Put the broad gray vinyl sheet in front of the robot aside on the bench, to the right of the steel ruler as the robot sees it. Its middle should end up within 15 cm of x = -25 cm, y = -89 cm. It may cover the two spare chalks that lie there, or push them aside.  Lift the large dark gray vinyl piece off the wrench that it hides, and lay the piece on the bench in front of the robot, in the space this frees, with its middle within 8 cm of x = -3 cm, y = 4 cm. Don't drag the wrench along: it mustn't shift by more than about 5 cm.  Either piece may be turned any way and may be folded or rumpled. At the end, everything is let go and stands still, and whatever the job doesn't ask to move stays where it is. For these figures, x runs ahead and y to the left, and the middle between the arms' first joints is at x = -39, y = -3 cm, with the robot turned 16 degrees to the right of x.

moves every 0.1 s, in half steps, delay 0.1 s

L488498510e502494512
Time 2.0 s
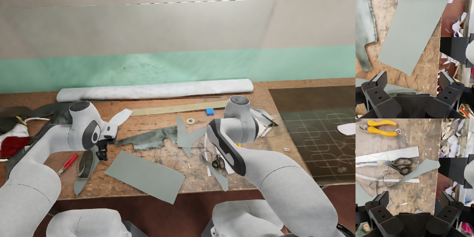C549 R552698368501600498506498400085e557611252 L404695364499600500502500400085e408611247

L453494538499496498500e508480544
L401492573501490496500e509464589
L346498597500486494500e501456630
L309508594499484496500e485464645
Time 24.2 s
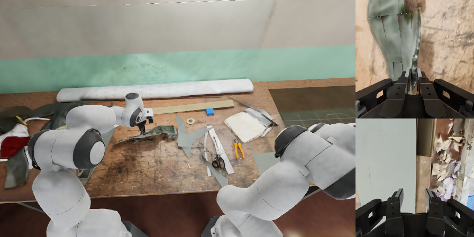C549 R683733356500600500508500400039e589614309 L432730422500600501522501402010e410612318

L484490421
L490506428
L496512434
L497508459
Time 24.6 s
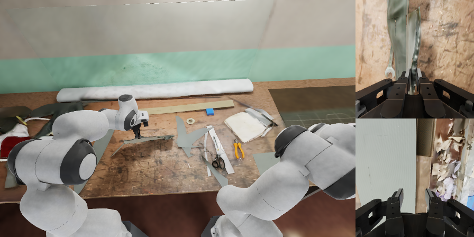C549 R683733356500600500508500400039e589614309 L430730406500600500522500402010e410607306

L501510458502504499491
L505520450500506500491
L507528431500506500491
L503516457
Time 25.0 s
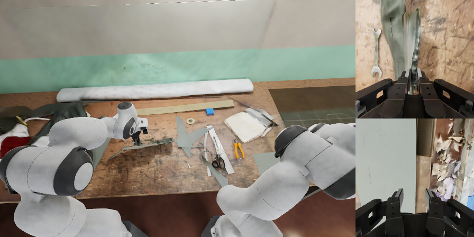C549 R683733356500600500508500400039e589614309 L430733395500600499519499402010e410606299

L504514461
L506520452502504499491
L510528432502506499491
L507516456
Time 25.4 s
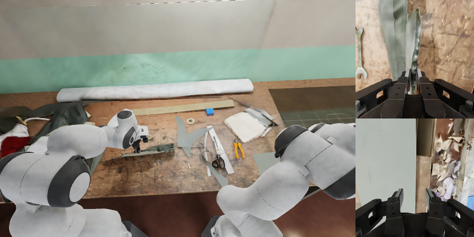C549 R683733356500600500508500400039e589614309 L431738384500600500516500401010e411604294

L505518463500504500491
L505526455
L507536435502506499491
L506520458
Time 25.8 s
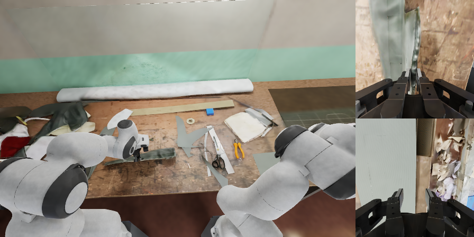C549 R683733356500600500508500400039e589614309 L432743374500600500513500401010e412604289

L504524467
L505536463500504500491
L505550444
L506532465501504497491
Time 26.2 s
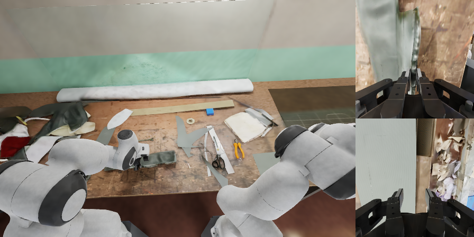C549 R683733356500600500508500400039e589614309 L432750364499600500511500401010e412604288

L504526472
L506528471500504500491
L505536463
L504528473502502499491
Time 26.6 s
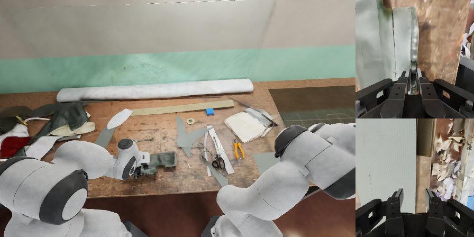C549 R683733356500600500508500400039e589614309 L433756357500600500509500400010e413604289

L503520482
L502512487500502500491
L505510488500504500491
L505510490
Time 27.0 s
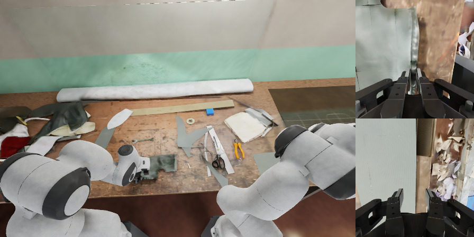C549 R683733356500600500508500400039e589614309 L433759354500600500508500400010e413604292

L503512489
L503512491502502499491
L504510492500504500491
L503510491
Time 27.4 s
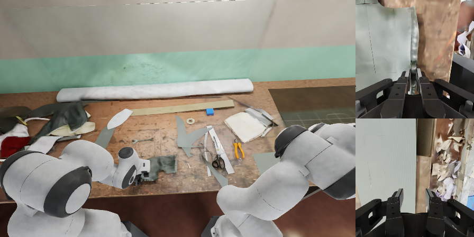C549 R683733356500600500508500400039e589614309 L433761351500600500506500400010e414605293

L502508493
L501504497
hold
L503500503
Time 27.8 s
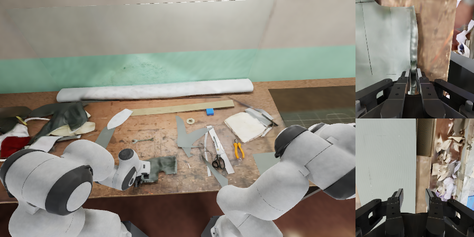C549 R683733356500600500508500400039e589614309 L433762350500600500505500400010e414605294

L503500503
hold
hold
hold
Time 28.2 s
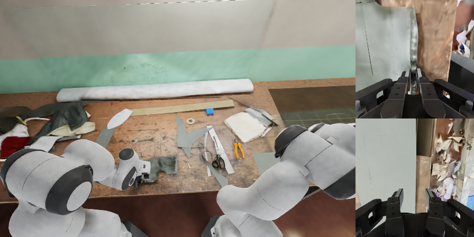C549 R683733356500600500508500400039e589614309 L433762351500600500505500400010e414605294

L500496500502502499529
L500492500502500499529
L499474498500500500527
L497460499498500501518
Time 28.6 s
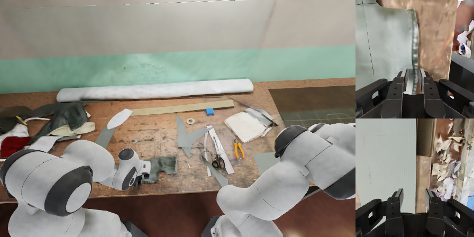C549 R683733356500600500508500400039e589614309 L433760351500600501505501400029e413604289

L494434500500500500509
L490422501
L482412504
L477412507
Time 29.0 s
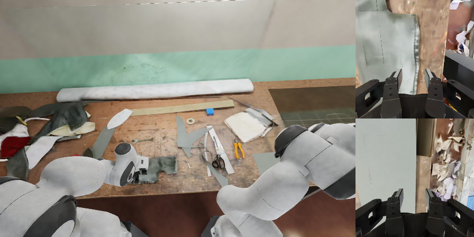C549 R683733356500600500508500400039e589614309 L432745352500600501505501400038e410605269

L471416513
L464418518
L459420521
L455422523
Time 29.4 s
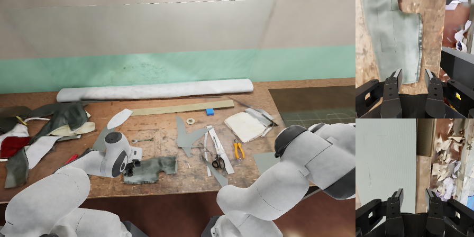C549 R683733356500600500508500400039e589614309 L425727356500600501505501400038e407608253

L472456511
L492488501
L505508494
hold
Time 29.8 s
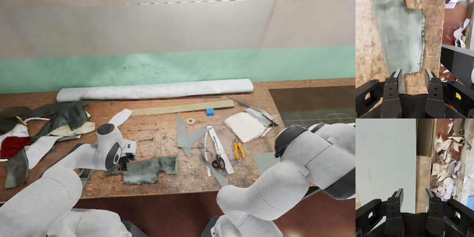C549 R683733356500600500508500400039e589614309 L421722357500600501505501400038e407610249

hold
hold
hold
hold
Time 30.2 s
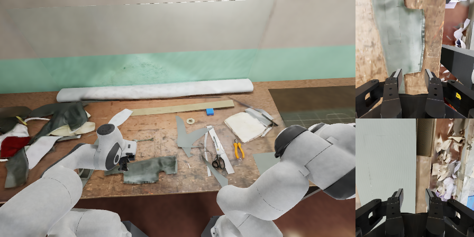C549 R683733356500600500508500400039e589614309 L422722357500600501505501400038e407610249

hold
hold
hold
hold
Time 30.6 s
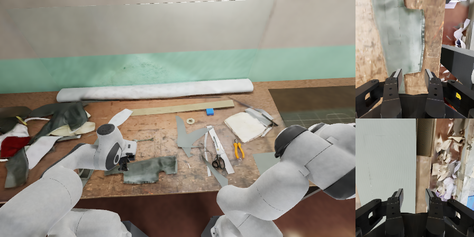C549 R683733356500600500508500400039e589614309 L422722357500600501505501400038e407610249

hold
hold
hold
hold
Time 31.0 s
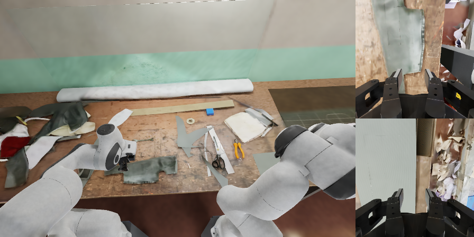C549 R683733356500600500508500400039e589614309 L422722357500600501505501400038e407610249

done
